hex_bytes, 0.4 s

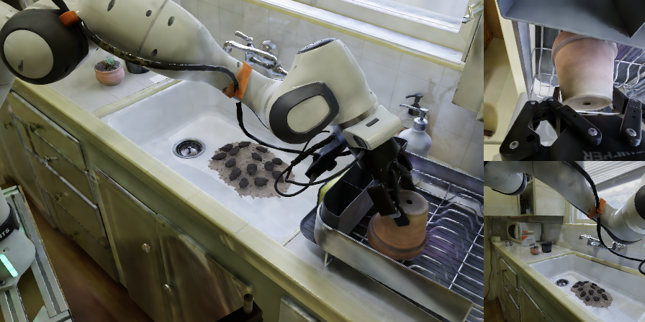R 303 578 570, 54 79 -30, 47 2 88, 76. Camera 918, 0 63 78, 100 0 0

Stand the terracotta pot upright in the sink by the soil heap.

5B561F54E7FA8047F594A
